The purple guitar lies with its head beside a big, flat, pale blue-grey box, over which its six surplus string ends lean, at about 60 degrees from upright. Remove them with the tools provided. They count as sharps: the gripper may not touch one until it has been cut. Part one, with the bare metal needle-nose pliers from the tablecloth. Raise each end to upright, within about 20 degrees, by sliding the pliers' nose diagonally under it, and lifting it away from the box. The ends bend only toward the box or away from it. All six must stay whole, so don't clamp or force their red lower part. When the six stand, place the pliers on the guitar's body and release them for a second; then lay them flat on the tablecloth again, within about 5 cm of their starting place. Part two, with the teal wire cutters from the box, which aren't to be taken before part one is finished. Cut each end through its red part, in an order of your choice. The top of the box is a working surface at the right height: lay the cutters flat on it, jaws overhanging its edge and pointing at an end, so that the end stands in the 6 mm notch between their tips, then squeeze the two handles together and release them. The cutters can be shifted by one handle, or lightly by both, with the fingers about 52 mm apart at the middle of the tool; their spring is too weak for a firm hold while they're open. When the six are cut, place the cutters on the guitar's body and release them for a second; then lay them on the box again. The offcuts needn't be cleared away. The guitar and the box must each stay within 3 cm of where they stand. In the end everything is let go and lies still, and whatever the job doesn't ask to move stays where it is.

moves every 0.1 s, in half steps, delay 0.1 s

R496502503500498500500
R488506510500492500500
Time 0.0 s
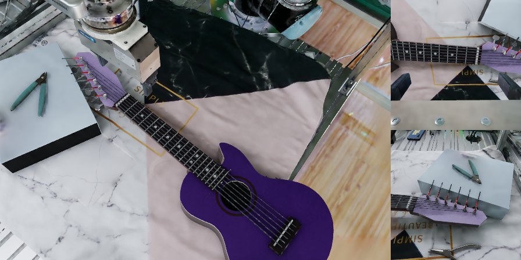C562 R475638350504600498579496439111

R473514521500484502500
R455522534500474502500
R437532549498462502500
R424540564499452504500
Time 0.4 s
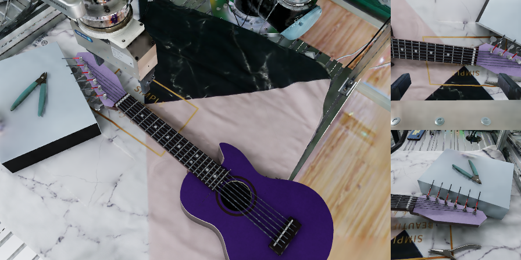C562 R473639352503600498582496444111

R414546578499444504500
R408552589501440504500
R407552597501436504500
R408554603501434504500
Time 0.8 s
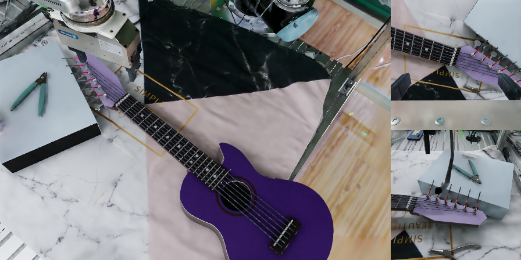C562 R464644359503600498592497460111

R411554607501434504500
R419552605501436504500
R428548600503442504500
R438542590503448504500
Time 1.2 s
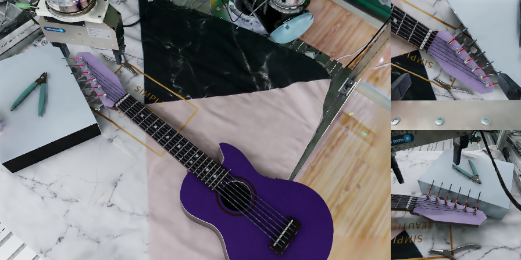C562 R452651373502600499599498490111

R450534576503458504500
R463524557500468502500
R476514537500480502500
R485508521500488502500
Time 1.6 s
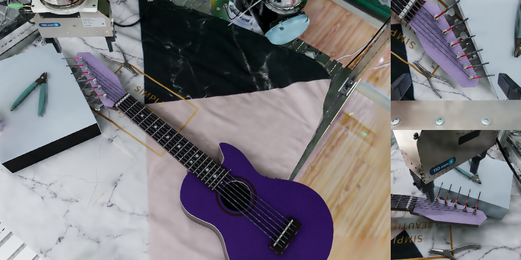C562 R446655382501600500600499507111

R492502512500494502500
R495500505
R498498502
R498498502
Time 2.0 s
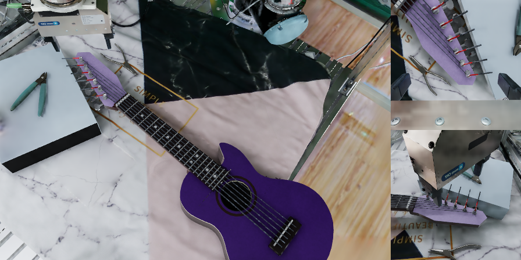C562 R445657384500600500599500512111

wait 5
R500504502500498498500
R502512510497494496500
R502524524497486492500
R504540538494478489500
R507552554492470487500
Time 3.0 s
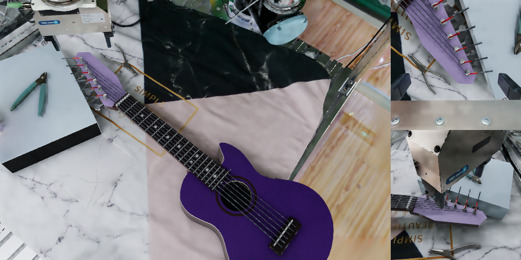C562 R445657386501600500599499515111

R511566565487462484500
R515574575483456485500
R520578580479452483500
R524582581477448484500
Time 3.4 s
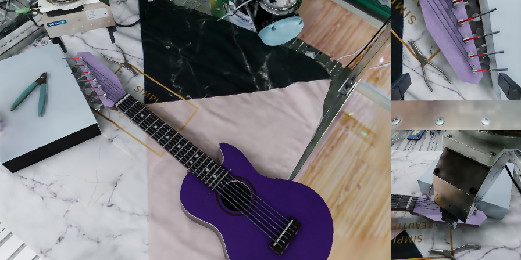C562 R446664392506600497596495527111

R528580580473448486500
R529578576472448489500
R530572570470452491500
R529564562471456495500
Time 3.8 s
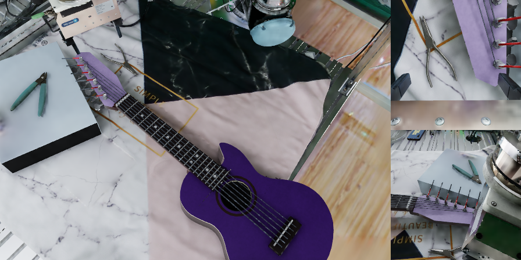C562 R449674403515598488586492550111

R527556552473462497500
R526546542477470498500
R519534529484478499500
R513522518488486500500
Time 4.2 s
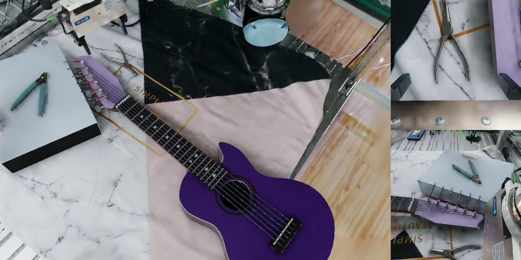C562 R452681410520596480577497564111

R508512509494492499500
R503506504
hold
hold
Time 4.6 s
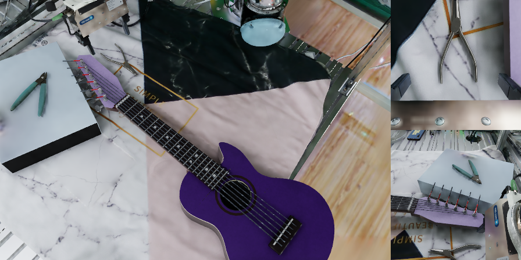C562 R453683412521595478574500568111

hold
hold
hold
hold
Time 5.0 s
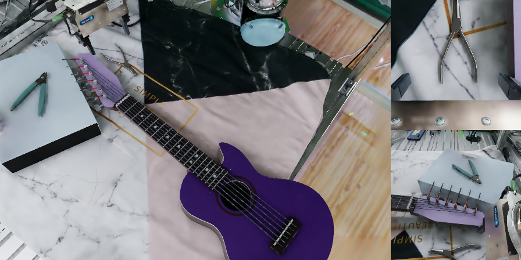C562 R453684412521595477574500568111

hold
hold
hold
hold
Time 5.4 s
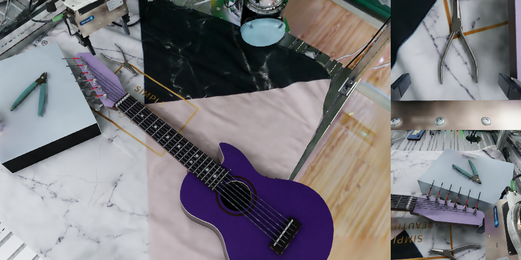C562 R453684412522595477574499568111

hold
hold
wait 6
R500502500500498502460
R500502500500498502460
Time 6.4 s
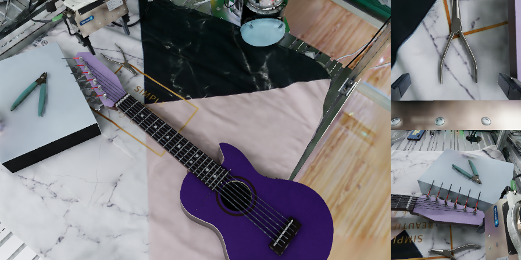C562 R453684412521595478574499568105

R498504500500498500465
R500508500500496500485
R498508500500496500495
R498510500
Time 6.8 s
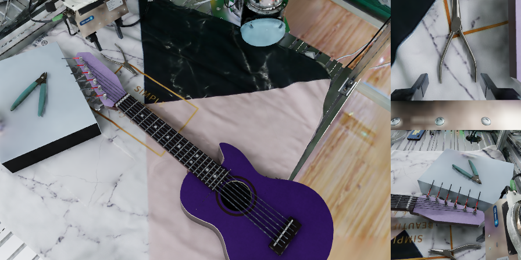C562 R453684412521595478573500568065

R498510500
R498510500
R500510500500498498500
R500510500
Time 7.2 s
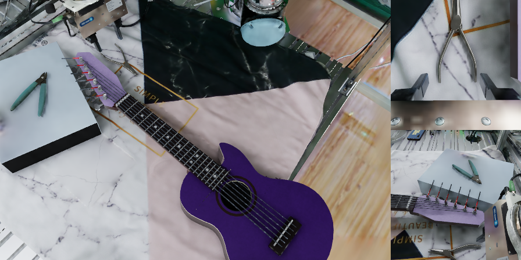C562 R452685412521595478572500569065

R500510500
R500510500
R498510500
R498510500500498500500
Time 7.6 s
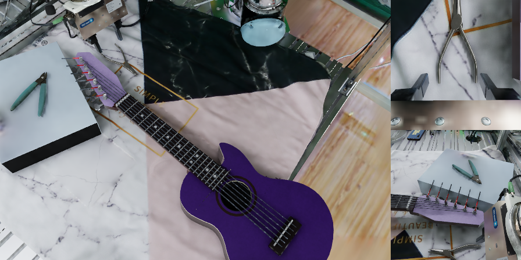C562 R452686412521595478572500570065

R500510500
R500508500
R502508500
R502510500
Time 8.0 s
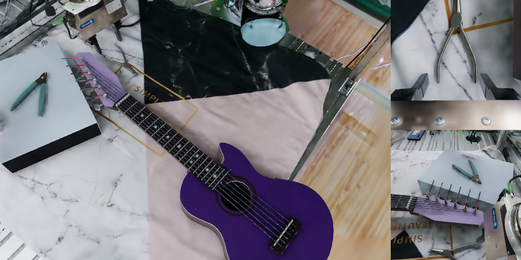C562 R452686412521595478571500570065

R502510500
R502510500
R500510500
R500508500
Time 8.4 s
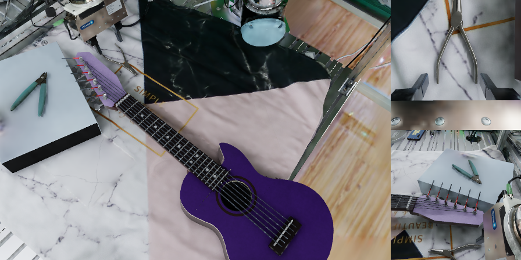C562 R452687412521595478571500571065

R500508500
R502506500
R502506500
R502506500
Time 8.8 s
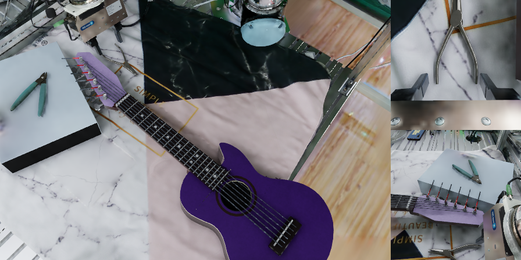C562 R452688412521595478571500571065

R502506500
R502506500
R500506500
R500504500
hold
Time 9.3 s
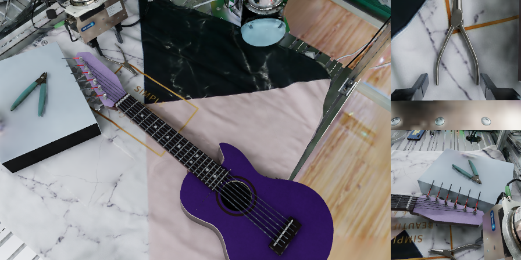C562 R452689412522595478571500571065

R500502500
R500502500
R500504500
R500500500
hold
R500498500
R500496500
R500494500
R500492500
R500492500
R498492500
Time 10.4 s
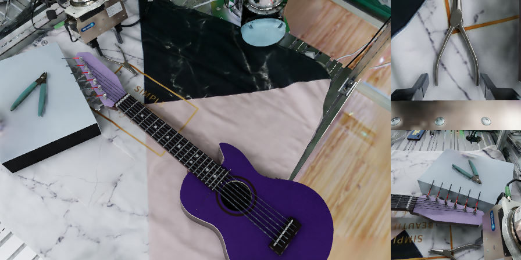C562 R452689412522595478571500570064

R498494500
R498494500
R498496500
R498496500
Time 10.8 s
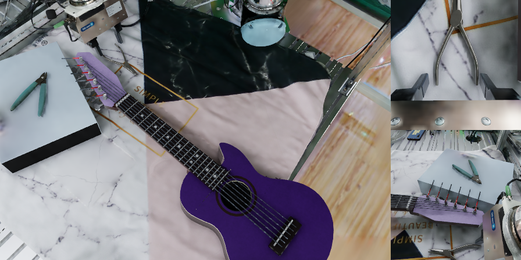C562 R452688412522595478571500570064

hold
hold
hold
hold
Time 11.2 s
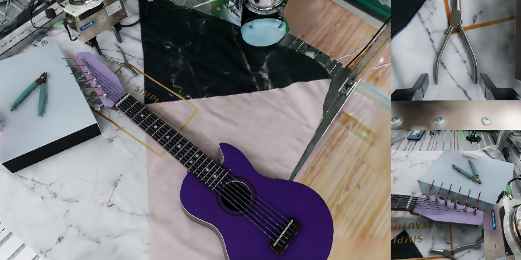C562 R452688412522595478571500570064

hold
R502504500
R502506500
R504506499
R504508499
R504508499
R502506500
R502504500
hold
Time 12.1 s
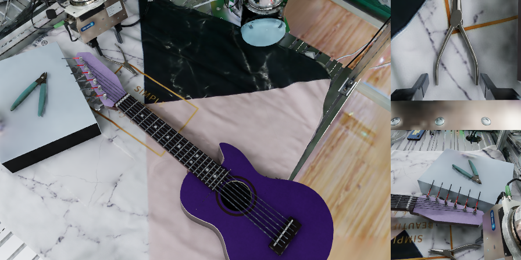C562 R452689412522595478571500570064

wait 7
R500500500500500500460
R500500500500500500460
R500500500500500500471
R500500500500500500477
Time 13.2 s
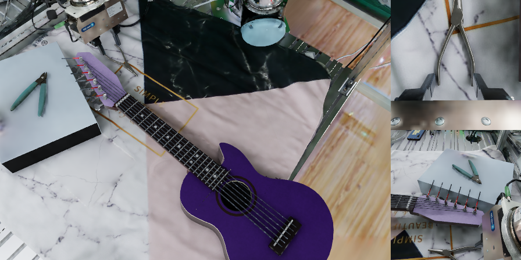C562 R452689412522595478571500570048

R500500500500500500477
R500500500500500500477
R498482502
R499466504
R495436519
R491410532
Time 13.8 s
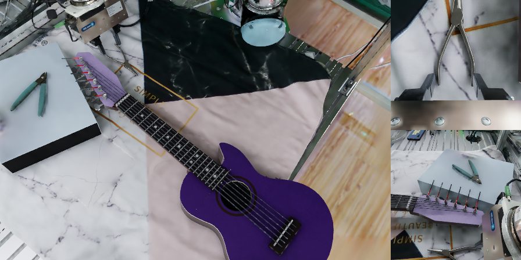C562 R453688412522595478571500570048

R488386551
R486368563
R484356572
R485350576
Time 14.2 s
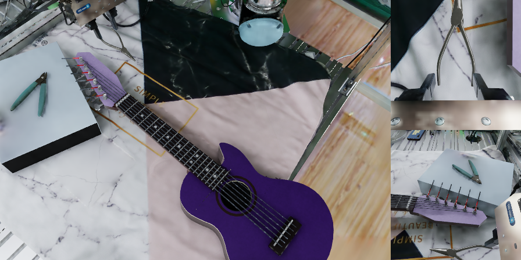C562 R451676417522595478571500570048

R488384559
R493420542
R496452525
R498474513
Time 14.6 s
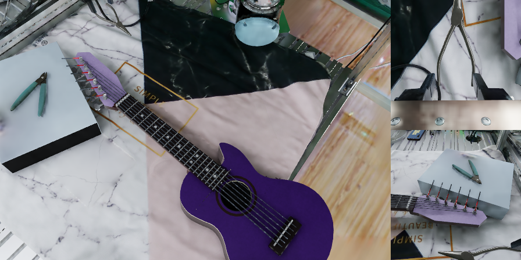C562 R450661424522595478571500570048

R499486506
R499492504
R498494502
hold
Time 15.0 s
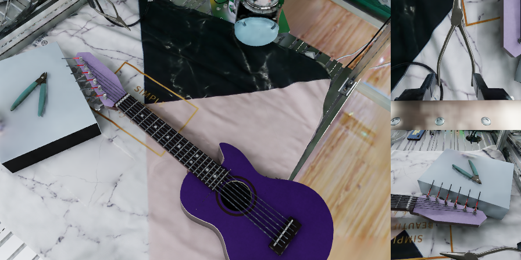C562 R450659425522595478571500570048

hold
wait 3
R477502498502496502490
R421498487510490510490
R342496466519480519490
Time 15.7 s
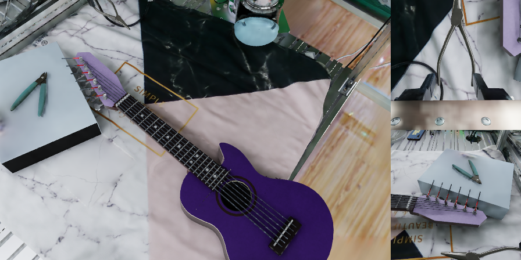C562 R449659425522595478571500570048

R268496434527472530490
R297496437523476527490
R271500409525474530490
R281504393524474532490
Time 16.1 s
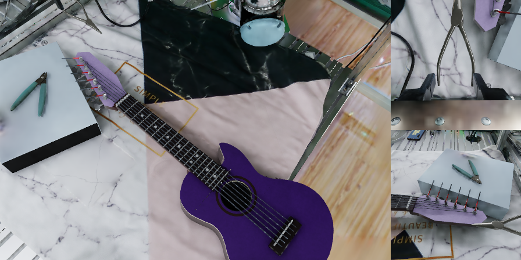C562 R427658420514598489564500577048

R310506397519478529490
R362508418514484522490
R416506445508490513490
R454506469505494507490
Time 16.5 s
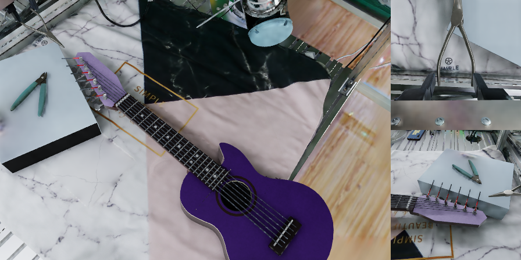C562 R404658409502600498556500583048

R479504483
R490504491
R495504495
R497502496
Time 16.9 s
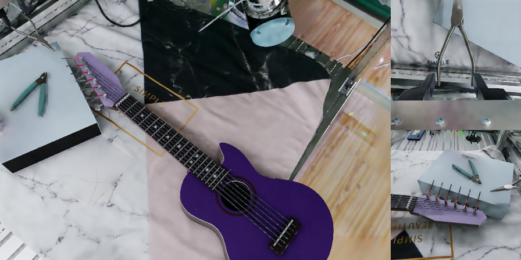C562 R400658406500600500555500584048

hold
hold
hold
hold
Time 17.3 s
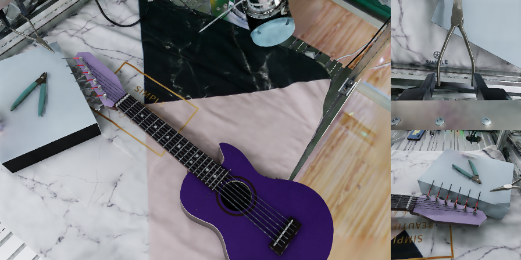C562 R400658406500600500555500584048

hold
R510508498
R519516495502502500490
R525522494
R527520491502504502490
R527518491502506502490
R530512487
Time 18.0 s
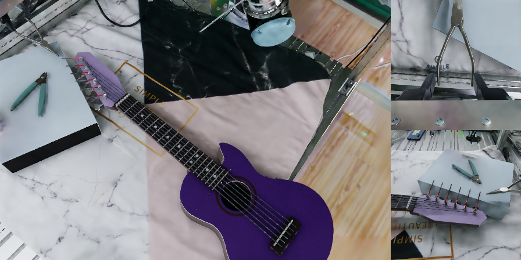C562 R402661405500600501555499583048

R533506482
R537502477
R535500478
R544482495500506502490
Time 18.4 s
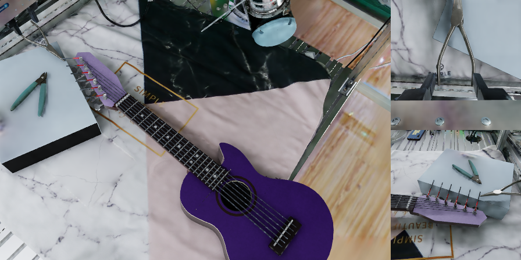C562 R406662404500600501557499582048

R551464512503512504490
R552462521503514504490
R549466528503514504490
R546474529503512504490
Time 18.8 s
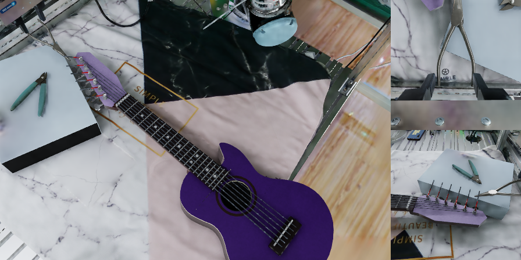C562 R411659403499600502560499580048

R541482527503512504490
R535486526503510504490
R530488523503508504490
R521492517502506502490
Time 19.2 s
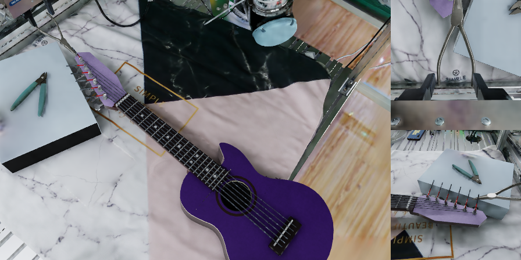C562 R417657406498600503564499577048

R514494510
R502498502
R495502497500500500490
R490504491500498500490
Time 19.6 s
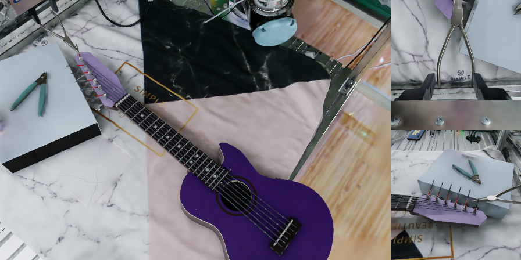C562 R418656408497600504565499576048

R486506490
R486508488498496498490
R486508488
R486506488
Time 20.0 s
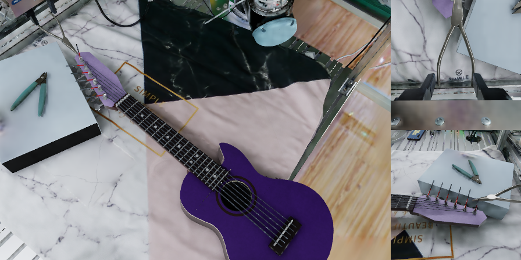C562 R417657407498600504565499576048

R488506490498496500490
R488506490
R490506491
R488504492500496500490
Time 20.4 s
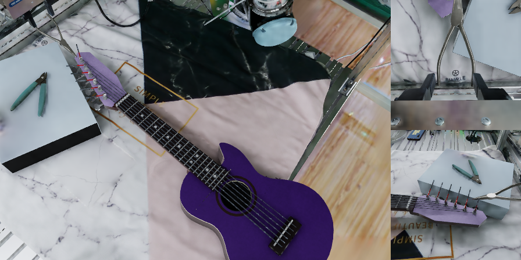C562 R416658406498600503564499577048

R490504491
R491502493
R493502493
R495502495
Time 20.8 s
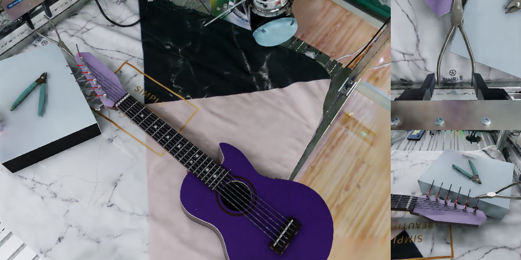C562 R414658405498600503563499578048

R495504495
R495504495500498500490
R493504495
R493504495
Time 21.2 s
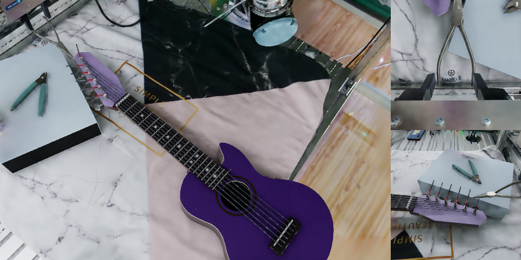C562 R414659404498600503563499578048

R493502493500498500490
R493502493
R493502495
R495502497
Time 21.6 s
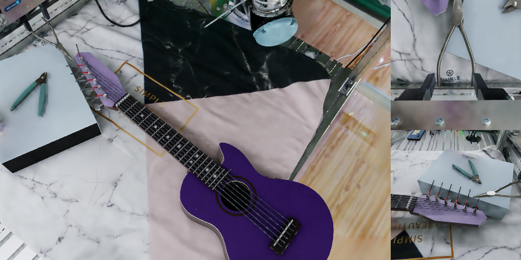C562 R413659404498600503562499578048

R497502496
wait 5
R493504493498496498490
R485510484498494498490
R478514477497492496490
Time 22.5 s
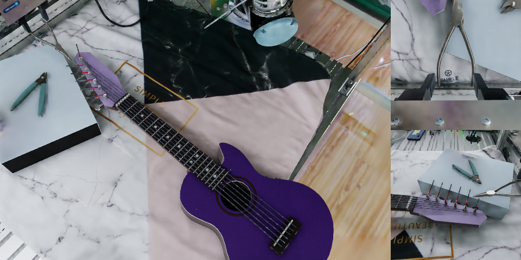C562 R413659403498600503562499579048

R475518472497490496490
R475518472497490496490
R491514473500492498490
R507508472
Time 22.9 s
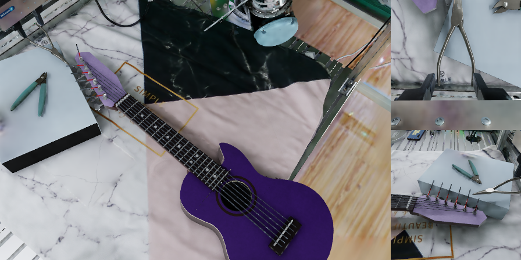C562 R410661400499600502559499581048

R524504472
R527502477
R540484495500506502490
R549464514503512504490
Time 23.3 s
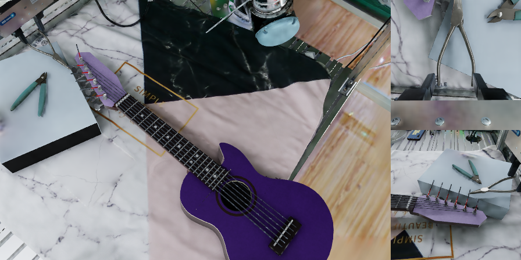C562 R411662397500600502557499582048

R551462524503516504490
R550466530503516504490
R548474530503514504490
R546480531503512504490
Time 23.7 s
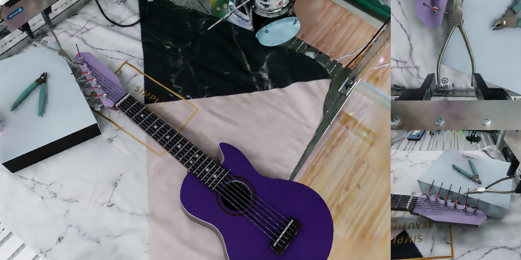C562 R417658398498600503561499579048

R542484531503512504490
R530488523502508502490
R519492517500506502490
R503500504500502500490
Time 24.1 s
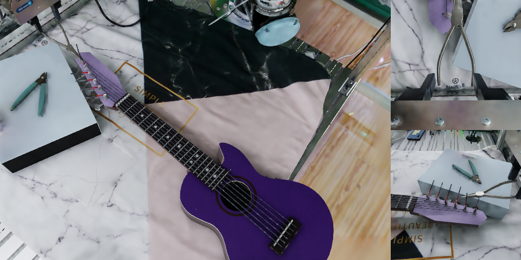C562 R421657401497600504564499577048

R489506494500498500490
R477512484498496498490
R470516477498494498490
R465516474498492498490
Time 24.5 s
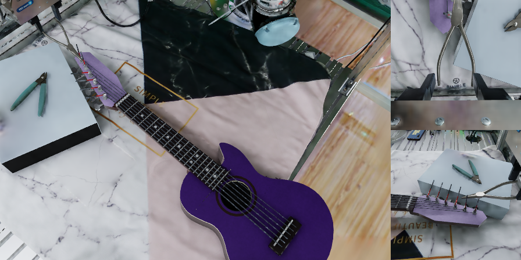C562 R421657401498600504564499576048

R467516475498492498490
R469516473498492498490
R469518471498490498490
R470520469498490498490
